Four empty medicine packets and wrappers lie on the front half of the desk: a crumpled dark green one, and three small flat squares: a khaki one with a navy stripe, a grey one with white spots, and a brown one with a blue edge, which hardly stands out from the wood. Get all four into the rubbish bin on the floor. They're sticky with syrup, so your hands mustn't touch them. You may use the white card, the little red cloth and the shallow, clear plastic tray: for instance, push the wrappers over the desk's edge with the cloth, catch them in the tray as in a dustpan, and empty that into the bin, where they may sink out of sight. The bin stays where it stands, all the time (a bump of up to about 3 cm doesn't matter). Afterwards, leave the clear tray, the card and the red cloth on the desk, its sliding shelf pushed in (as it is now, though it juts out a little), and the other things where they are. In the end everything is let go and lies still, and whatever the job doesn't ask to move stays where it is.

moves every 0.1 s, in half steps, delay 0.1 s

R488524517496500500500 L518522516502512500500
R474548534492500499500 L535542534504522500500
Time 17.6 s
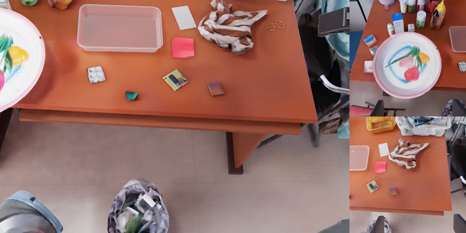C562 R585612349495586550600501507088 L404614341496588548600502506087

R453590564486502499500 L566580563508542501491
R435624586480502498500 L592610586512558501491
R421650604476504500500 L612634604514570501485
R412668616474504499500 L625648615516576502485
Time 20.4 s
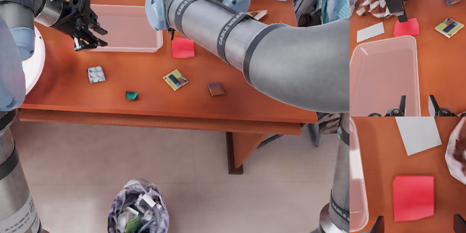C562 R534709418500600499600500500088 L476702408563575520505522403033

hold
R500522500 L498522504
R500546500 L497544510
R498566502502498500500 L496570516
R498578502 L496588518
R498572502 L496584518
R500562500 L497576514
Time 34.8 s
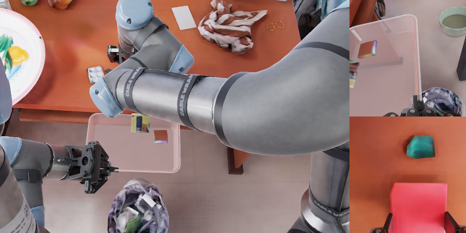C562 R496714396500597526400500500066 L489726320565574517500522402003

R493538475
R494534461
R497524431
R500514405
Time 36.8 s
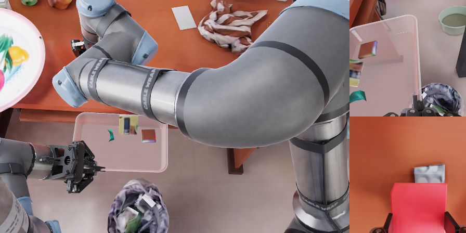C562 R470711402494597525403500475066 L480726320565574517501522402003

R444518573500482500490
R467514543500490500490
R484510522
R493504511
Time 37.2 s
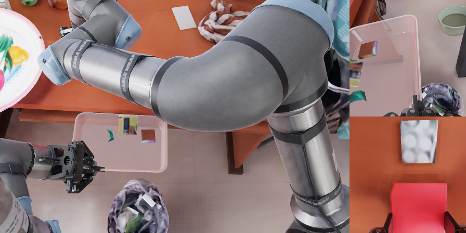C562 R461713412491597525406500466066 L480726320565574517501522402003

R497502506
hold
hold
hold
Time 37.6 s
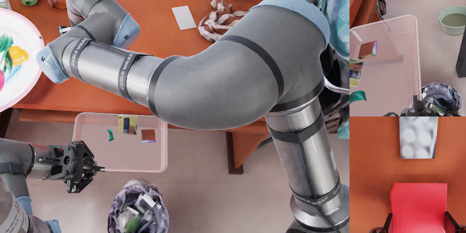C562 R461714414491597525406500466066 L480726320565574517501522402003

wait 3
R501518492 L500500500500500498497
R501538486 L500498500500500496497
R507540471
R511536455
R524524426
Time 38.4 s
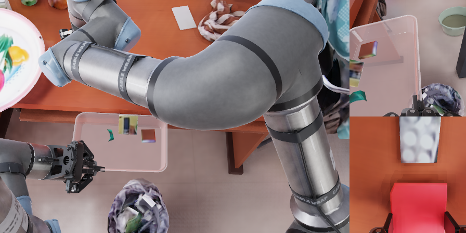C562 R461717412491597524406500466066 L480726320566573517501522402003

R534512399
R543500376
R551498358
R554496349
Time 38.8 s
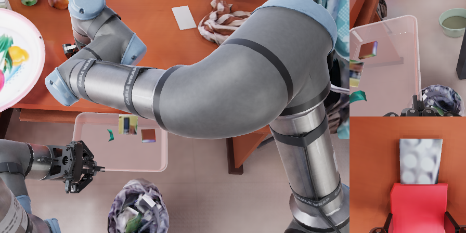C562 R465719401491597524406500466066 L480726320567572517501522402003

R556496343
R559496341
R559498341
R553498355
